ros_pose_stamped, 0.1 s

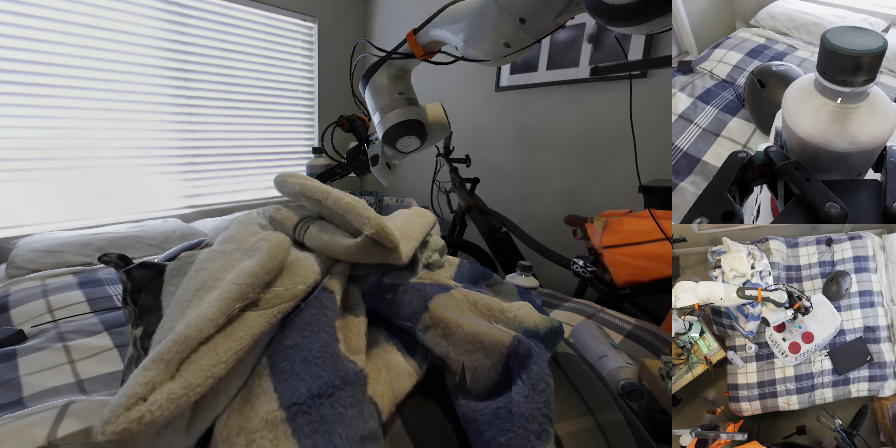R 771 -410 357, 88 -7 -47, -7 -100 3, 65. Camera 439 432 479, 30 -92 -24, -95 -31 1
pose: {position: {x: 0.7706, y: -0.4105, z: 0.3566}, orientation: {x: 0.857, y: -0.023, z: 0.514, w: 0.029}}
gripper: {position: 0.0654}

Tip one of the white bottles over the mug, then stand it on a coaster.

pose: {position: {x: 0.7703, y: -0.4112, z: 0.3597}, orientation: {x: 0.855, y: -0.023, z: 0.518, w: 0.031}}
gripper: {position: 0.0253}
